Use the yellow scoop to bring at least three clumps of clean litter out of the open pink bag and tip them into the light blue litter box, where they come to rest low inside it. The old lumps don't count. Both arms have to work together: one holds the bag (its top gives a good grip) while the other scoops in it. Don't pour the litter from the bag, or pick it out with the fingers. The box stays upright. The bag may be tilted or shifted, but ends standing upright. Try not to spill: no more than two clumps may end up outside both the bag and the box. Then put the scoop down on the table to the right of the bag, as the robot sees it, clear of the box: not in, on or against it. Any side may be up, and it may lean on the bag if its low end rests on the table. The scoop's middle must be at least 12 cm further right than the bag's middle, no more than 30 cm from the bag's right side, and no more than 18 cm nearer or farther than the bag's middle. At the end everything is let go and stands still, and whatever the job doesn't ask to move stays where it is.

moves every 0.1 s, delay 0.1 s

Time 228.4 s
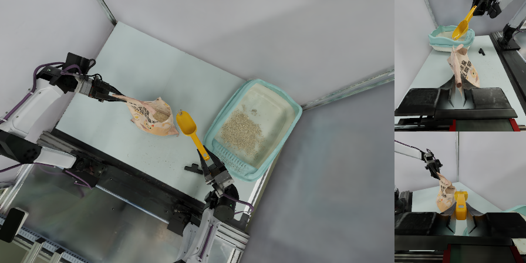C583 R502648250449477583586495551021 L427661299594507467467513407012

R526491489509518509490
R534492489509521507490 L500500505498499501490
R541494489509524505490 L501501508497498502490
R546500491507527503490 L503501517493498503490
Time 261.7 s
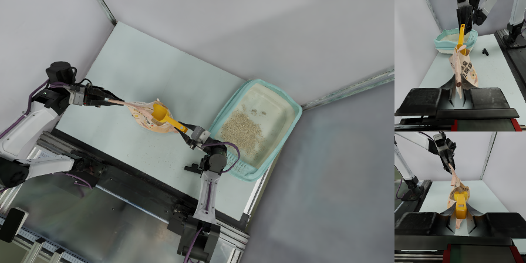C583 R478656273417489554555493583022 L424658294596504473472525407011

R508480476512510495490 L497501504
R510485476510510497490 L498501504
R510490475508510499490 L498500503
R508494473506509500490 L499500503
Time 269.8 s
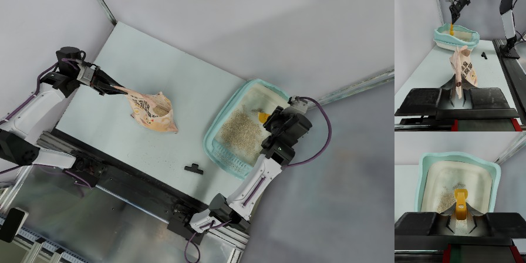C583 R579673284531567567591501458021 L427661308597505474474500403010

R502496503
R501499502
hold
hold
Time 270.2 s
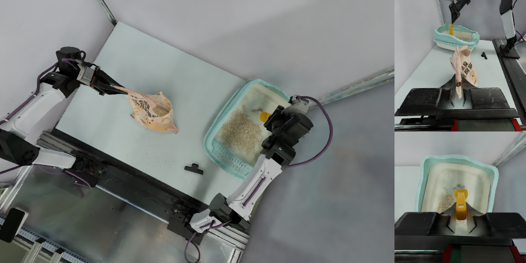C583 R579671285532566568591500458021 L427661308597505474474500403010

hold
hold
hold
hold
R500502500
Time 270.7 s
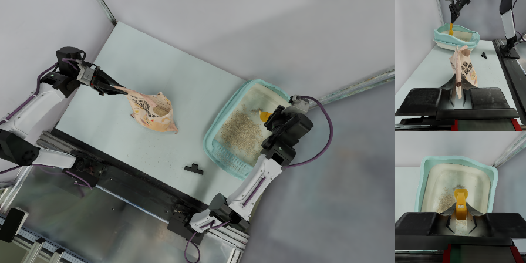C583 R580671285532565569591500458021 L427661308597505474474500403010

R499503499
R499503499
R499503499
hold
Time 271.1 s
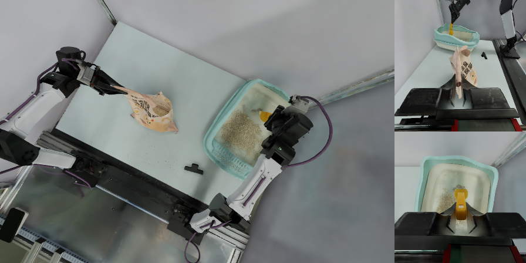C583 R580672285532565569591500458021 L427661308597505474474500403010

hold
hold
R491491496501500502490 L500499501502500500518
R483482492501499504490 L500499501501500500518
R467464484503498508490 L500499501501500500533
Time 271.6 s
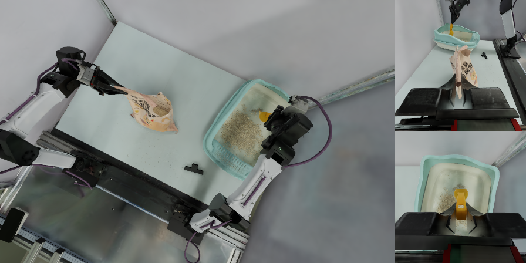C583 R579673285531566568591500458022 L427661308597505475475502403018

R452442477505497510490 L502499497499500501519
R435424471506497514490 L504499495497501501522
R424415467507496516490 L504499495497501501510
R414423467505496520490 L502500495497501501507
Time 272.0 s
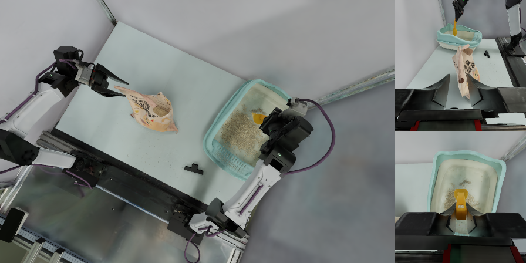C583 R569663281523567570592509461022 L426661310597505476476505403049

R409436466502497523490 L502500495497501501500
R402459466496497526490 L502494495497501501500
R398476467490498528490 L501488496
R397496469483499527490 L500478498
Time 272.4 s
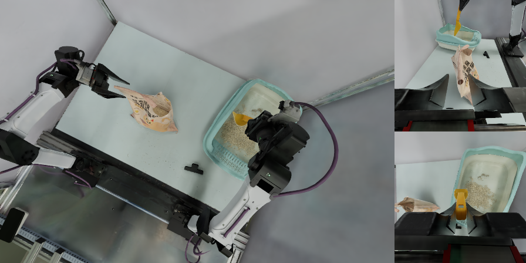C583 R546646275509567573590525466022 L426661309597505475475504403052

R396510471478499527490 L499470498
R396529473471499524490 L498465498
R407538471468501519490 L496462496
R419550469465504513490 L494462496
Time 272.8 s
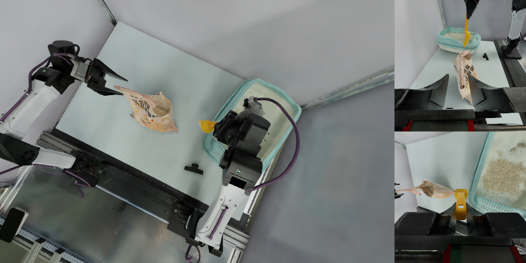C583 R515649271488579560586539466021 L427653310597505475475504403052

R429558470463506508490 L493465496
R437562471463507503490 L492473496
R442562474464507499490 L493482497496500501500
R451563475465507497490 L494494498495500501500
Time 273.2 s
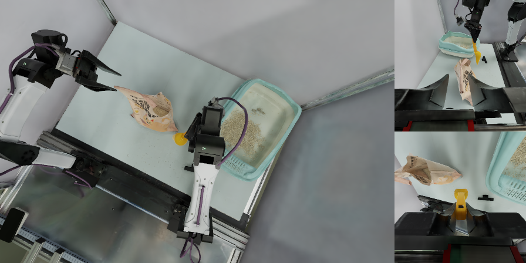C583 R490665266479592533583534457021 L426640309597506475475506403052

R458561475466507495490 L495501499496500501500
R472555475469507494490 L495503500497500500500
R484548475471506494490 L496502501
R498541481476505495490 L496500502
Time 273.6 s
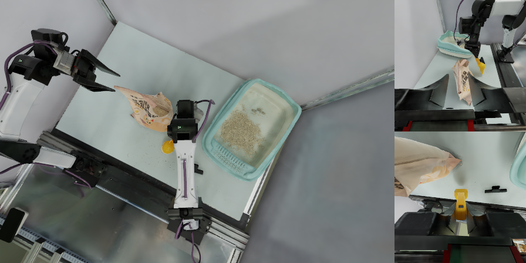C583 R473685262481598504583518448021 L426640308596506474474502403052

R506536487480505495490 L496499502
R513533494484504495490 L496500502
R517533500486503495490 L498499501
R520533503488501495490
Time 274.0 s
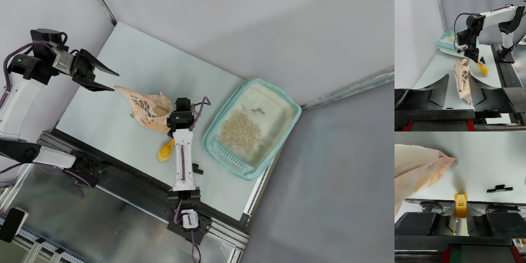C583 R472695262480598493582512444022 L425640309597506476475502403052

R522533504489501495490 L500498499
R522534502491501494490 L500498498
R521533502492499495490 L500498498
R519533501494499495490 L500498499
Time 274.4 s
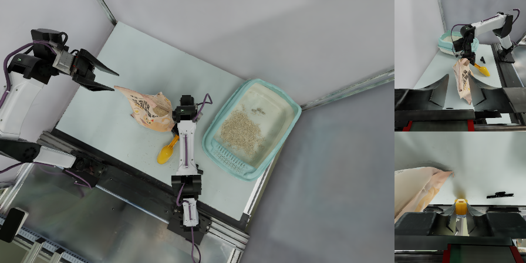C583 R475706265480597485581507441022 L425640309597506476475502403052

R518534503496498495490 L500498499
R517533502497498495490
R516533501498498495490
R516531499497499495490
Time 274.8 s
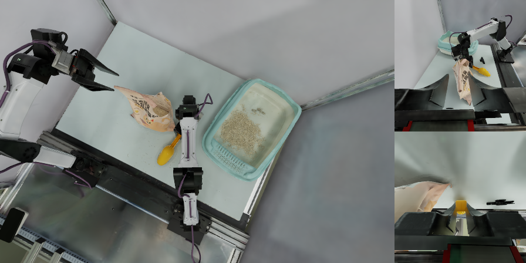C583 R476715267480597483581506441022 L425640309597505475475502403052

R516530498497499495490
R516524497497499495490
R515519496497499495490
R515513495497499495490
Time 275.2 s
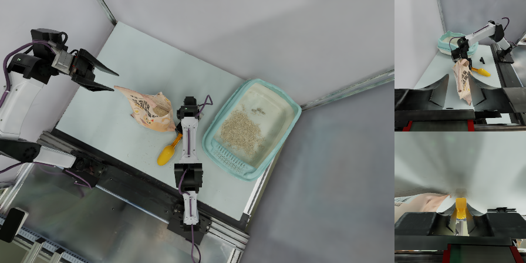C583 R477721268480597483581506441022 L425640308597505475475502403052

R515510495497499495490
R514508494497499495490
R514508494497499495490
R514508494496499495490
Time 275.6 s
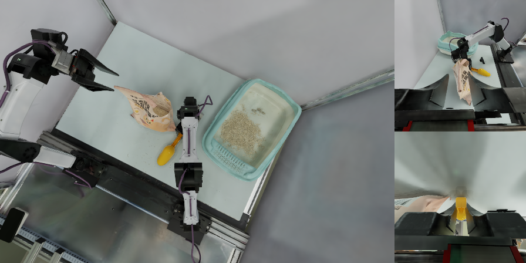C583 R477723268480597484581507442021 L425640308597505475475502403052

R514507494496499495490
R514506494496499495490
R512504494497499495490
R510503495497498495490
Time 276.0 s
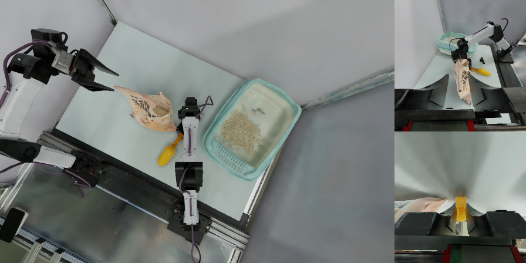C583 R478724268481597483581505441021 L425640308597505475475502403052

R507501496498499496490
R505501497499499497490
R502501498
hold
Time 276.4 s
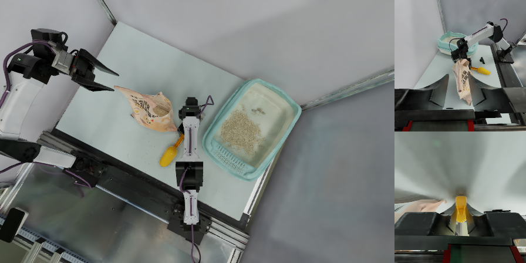C583 R480724267485597482582502442021 L425640308597505475475502403052

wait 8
R500500498499500500524
R500500498499500500524
R500500498499500500522
R494498500500501503500
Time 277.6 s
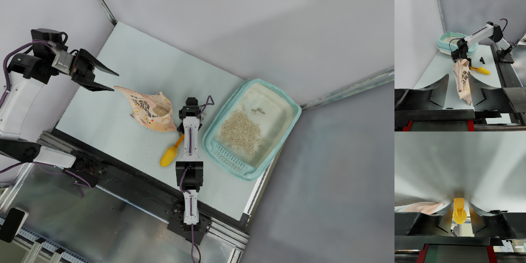C583 R482725267488597481582499443042 L425640308597505475475502403052

R493498501500501504500
R493498501500501503500
R493498501500501503500
R494491501500501503500
R494485501500501503500
R495474500
R495464501
R495455501502501503500
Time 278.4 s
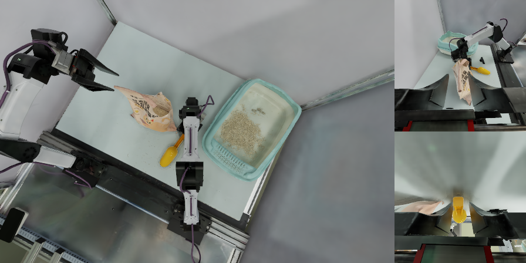C583 R482722267488597481582499443044 L425640309597505475475502403052

R495451499503501503500
R495455496502501502500
R495454497503501502500
R496457501505501502500
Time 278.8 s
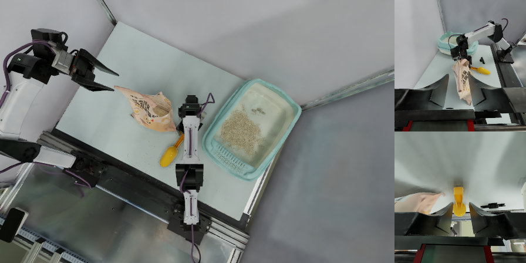C583 R482717267488597480582498443044 L425640309597505475475502403052

R496463501505501503500
R496468500505501503500
R496470501505501502500
R496471502505501502500
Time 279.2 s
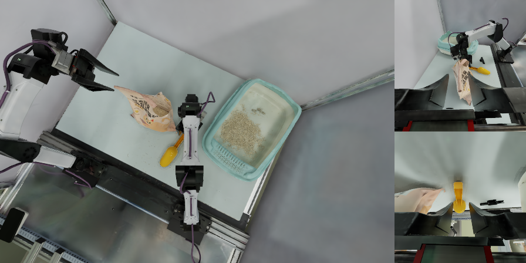C583 R482714267488597480582498443044 L425640309597505475475502403052

R496471502505501502500
R496473502505501502500
R496480502504501502500
R497491501
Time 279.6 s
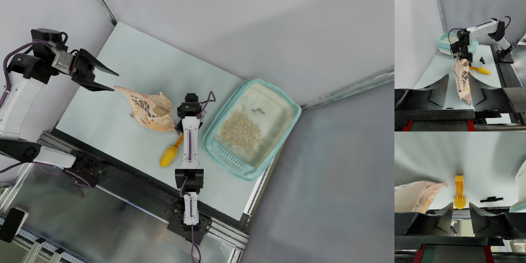C583 R481708267487598484582501443044 L425640309597505475475502403052

hold
R500507500
R500508500
R500508500
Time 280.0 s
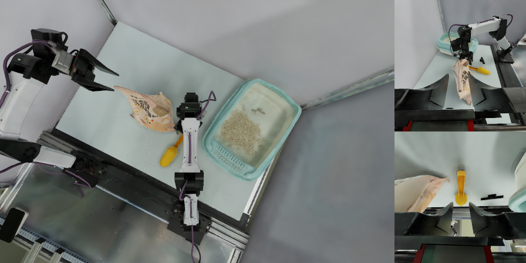C583 R481705267486598486582504443044 L425640309597505475475502403052

R500508501
R500508500
R500508500
R500506500
R500504500
R500503500
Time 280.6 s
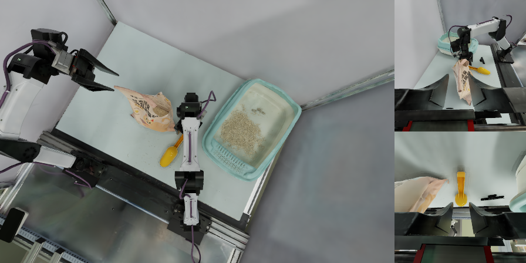C583 R481706267486598484582503443044 L425640309597505475475502403052

R500501501
hold
hold
hold
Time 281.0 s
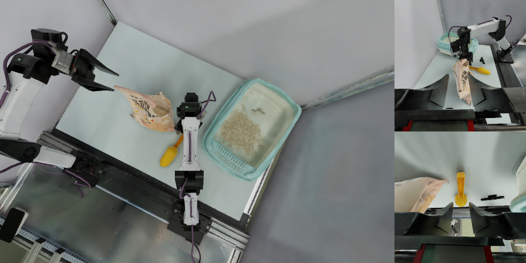C583 R481707267486598484582502443044 L425640309597505475475502403052

hold
hold
hold
hold
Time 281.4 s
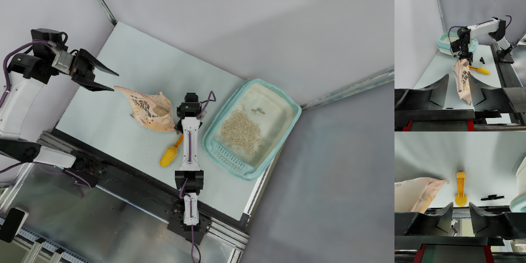C583 R481707267486598484582502443044 L425640309597505475475502403052

hold
hold
hold
hold
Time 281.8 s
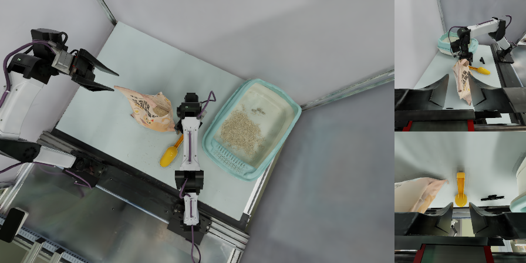C583 R481707267486598484582502443044 L425640309597505475475502403052

done
